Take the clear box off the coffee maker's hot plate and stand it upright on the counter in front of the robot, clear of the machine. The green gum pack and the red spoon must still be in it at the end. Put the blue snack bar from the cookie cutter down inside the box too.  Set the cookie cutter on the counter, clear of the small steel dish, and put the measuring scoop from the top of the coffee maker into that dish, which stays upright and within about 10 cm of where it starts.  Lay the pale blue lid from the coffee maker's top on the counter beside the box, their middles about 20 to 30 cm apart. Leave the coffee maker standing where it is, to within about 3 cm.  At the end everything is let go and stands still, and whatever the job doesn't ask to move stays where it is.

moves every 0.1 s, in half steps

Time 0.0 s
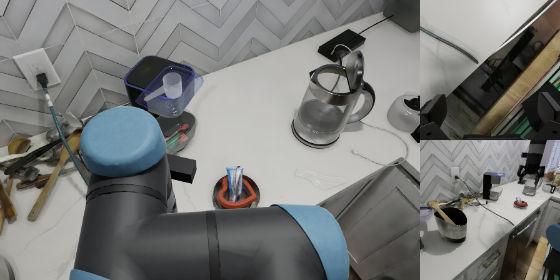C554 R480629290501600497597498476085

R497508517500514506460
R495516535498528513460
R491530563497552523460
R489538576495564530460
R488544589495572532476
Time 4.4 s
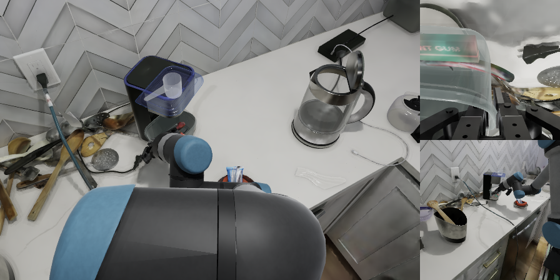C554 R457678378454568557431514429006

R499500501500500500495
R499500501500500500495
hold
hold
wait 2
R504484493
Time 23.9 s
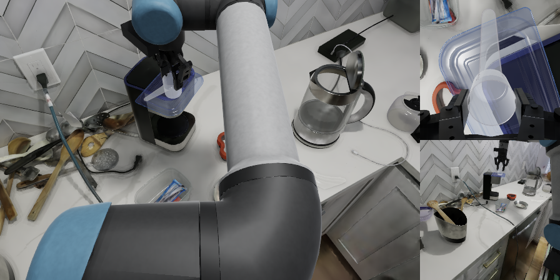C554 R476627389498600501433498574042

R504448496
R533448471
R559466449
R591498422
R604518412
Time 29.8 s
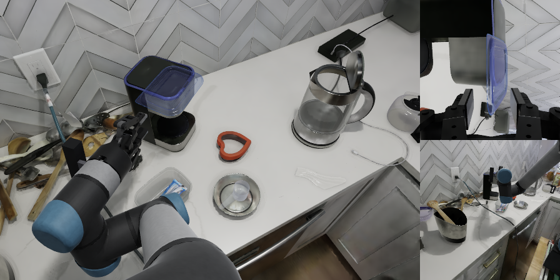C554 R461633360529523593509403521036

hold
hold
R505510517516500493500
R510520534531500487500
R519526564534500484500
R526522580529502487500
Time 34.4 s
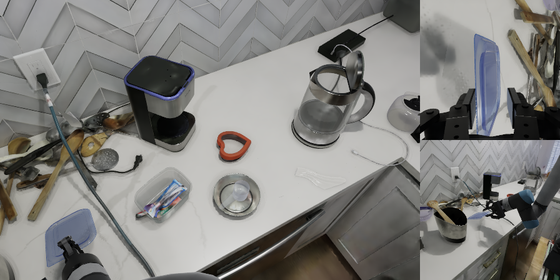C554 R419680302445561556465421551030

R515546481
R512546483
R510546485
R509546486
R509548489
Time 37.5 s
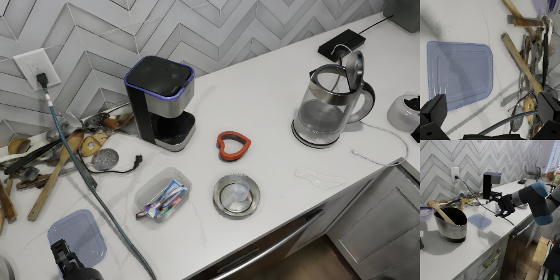C554 R426666293445561556465422551085

hold
hold
hold
hold
hold
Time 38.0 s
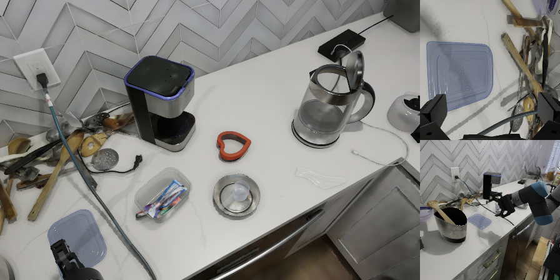C554 R426666293445561557465421551085

done
